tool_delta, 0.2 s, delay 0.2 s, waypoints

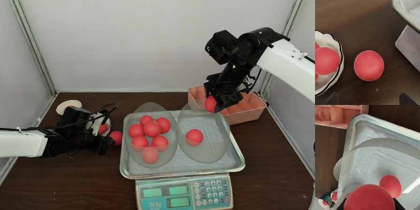R 181 406 499, -14 94 30, 38 33 -86, 50. L -197 576 497, 36 69 63, 87 0 -50, 76. Camera 657, 0 64 77, 100 0 0

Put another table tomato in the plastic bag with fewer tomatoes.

R509516563476504498498 L500501546500500499501
